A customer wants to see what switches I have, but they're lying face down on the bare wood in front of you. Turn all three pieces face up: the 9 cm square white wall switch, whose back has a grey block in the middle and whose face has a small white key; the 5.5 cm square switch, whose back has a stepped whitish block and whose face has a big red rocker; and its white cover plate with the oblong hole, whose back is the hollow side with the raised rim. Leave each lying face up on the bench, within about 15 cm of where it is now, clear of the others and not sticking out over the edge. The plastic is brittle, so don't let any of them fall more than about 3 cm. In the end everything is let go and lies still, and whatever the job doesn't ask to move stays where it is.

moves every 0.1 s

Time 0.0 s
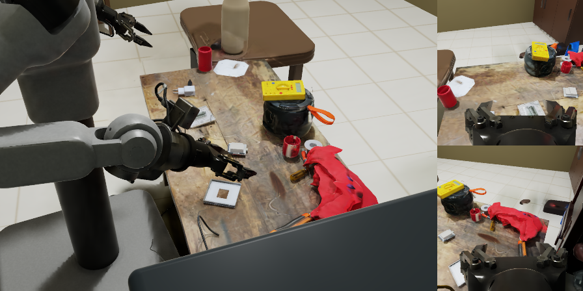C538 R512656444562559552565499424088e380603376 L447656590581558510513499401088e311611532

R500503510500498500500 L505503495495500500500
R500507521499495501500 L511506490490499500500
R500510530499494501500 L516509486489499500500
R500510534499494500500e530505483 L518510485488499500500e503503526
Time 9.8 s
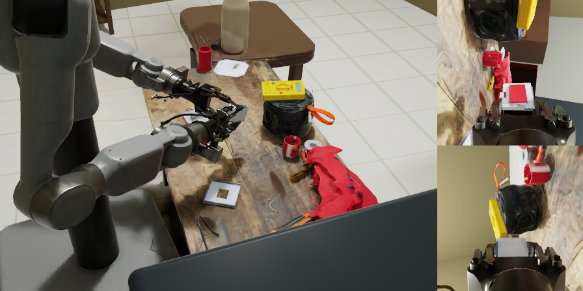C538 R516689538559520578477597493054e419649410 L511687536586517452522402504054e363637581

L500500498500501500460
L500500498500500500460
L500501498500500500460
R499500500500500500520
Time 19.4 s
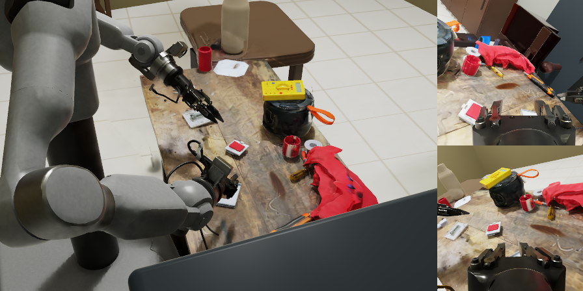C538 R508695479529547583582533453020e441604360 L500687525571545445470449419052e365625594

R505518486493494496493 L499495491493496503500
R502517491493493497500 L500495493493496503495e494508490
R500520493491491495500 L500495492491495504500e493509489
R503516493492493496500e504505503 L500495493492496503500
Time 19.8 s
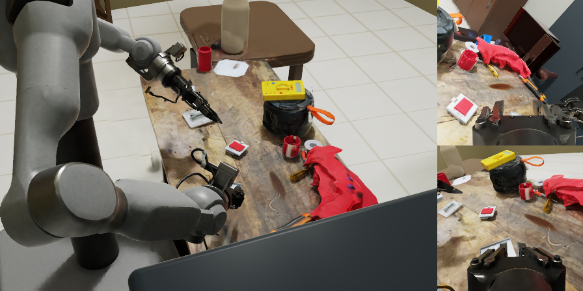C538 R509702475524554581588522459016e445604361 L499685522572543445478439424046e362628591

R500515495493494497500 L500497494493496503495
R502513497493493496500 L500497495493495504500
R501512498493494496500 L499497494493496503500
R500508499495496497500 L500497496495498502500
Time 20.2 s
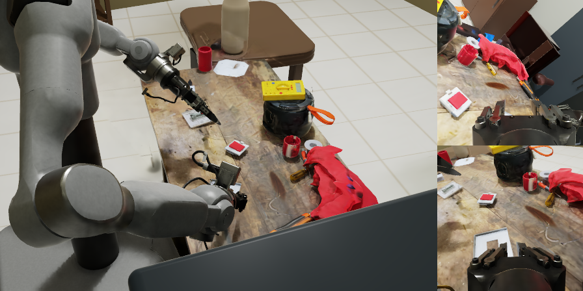C538 R510706474520561577593513465016e446606362 L499684520573541445485431429042e361629589

R499507500495495498500 L501499498495497502500
R499507500494494497500 L501499498494496503500
R500506500494493496500 L500499497493496503500
R499506500494494497500 L500498498494497502500
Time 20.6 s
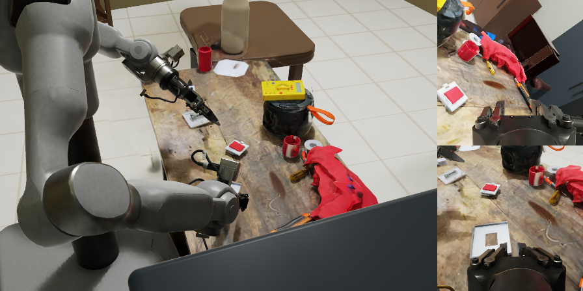C538 R510709473517565574596507471016e449606363 L499684519574539445491425434042e360630587

R499505501493494496500 L501499498494496503492
R498505501493492496500 L501499498492495504492
R498502502496495498500 L500499498495497502494
hold
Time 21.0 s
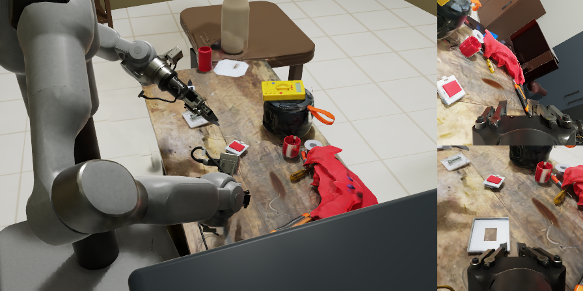C538 R510710473515571569598500479016e451606363 L499683519575537445497419441034e358631585

R498501500
R499502499
hold
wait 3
R501503509
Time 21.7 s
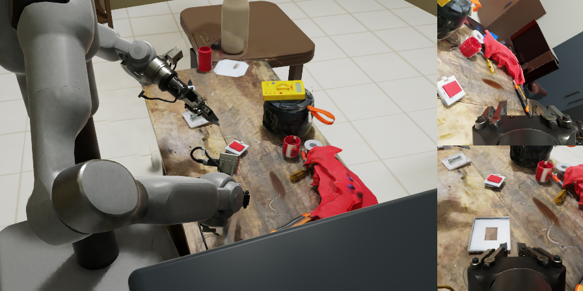C538 R510711474515571569598500479016e451607364 L499683519575537446497419441034e358631585

R503506518
R504510524
R506513523
R504515517
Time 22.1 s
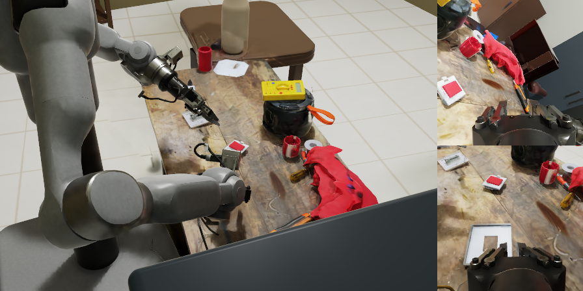C538 R511715483514571569598500479016e452615369 L499683519575537446497419441034e358631585

R503515512
R502512506
R501507503
R501503500500500500484
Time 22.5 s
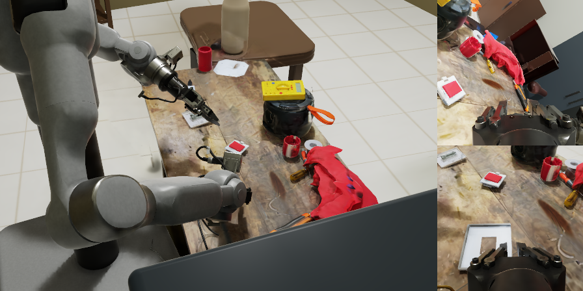C538 R512719485515571569598500479012e452619372 L499683519575537446497419441034e358631585

R500501500500500500484
R501500501500500500492
hold
hold
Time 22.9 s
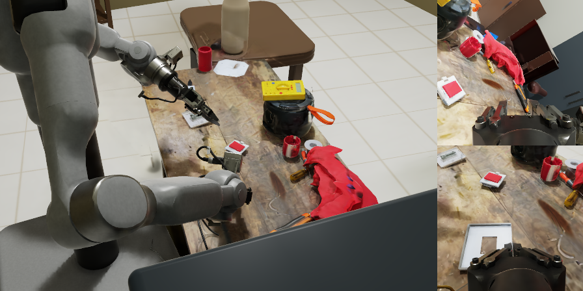C538 R512719485514571569598500479001e452619372 L499683519575537446497419441034e358631585

hold
R499496500
R500492500
R502483502502501500499
R504476503503502500499
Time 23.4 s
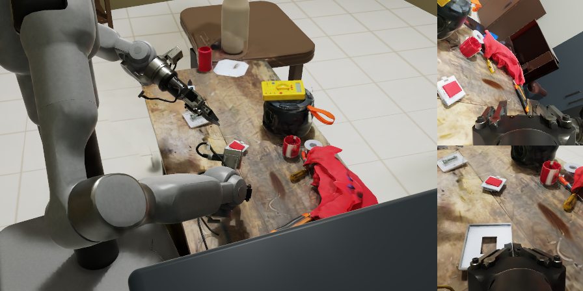C538 R512715485514570570598501479001e451618371 L499683519575537446497419441034e358631585

R504475506507506501499
R505475509512510502499
R505478510514511503499
R507479511515511503499e477511502
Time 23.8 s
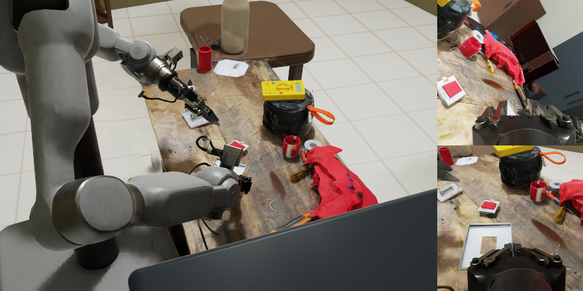C538 R514706489522558578594509467001e446618370 L499683519575537446497419441034e358631585

R509481513515512502499e476515506
R509484514515512503499
R510485515514512503499
R513486515514512503499
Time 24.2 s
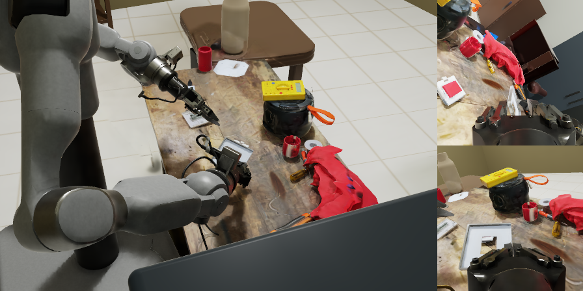C538 R517699496534542584587522455001e438624373 L499683519575537446497419441034e358631585

R510490514512510503498
R509494509509508502498
R507495506507506501498
R506496505505505501498
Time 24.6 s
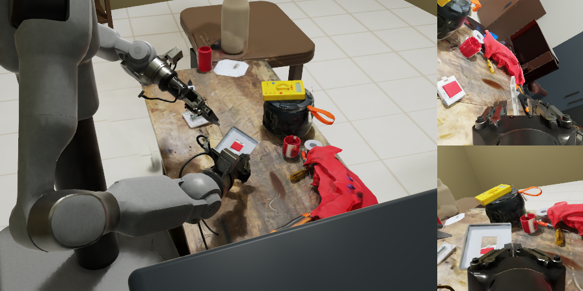C538 R520696501541532585581530450001e433630378 L499683519575537446497419441034e358631585

R506497504504504501498
R506497504505504501498
R506497503506505501498
R506496504506505501498
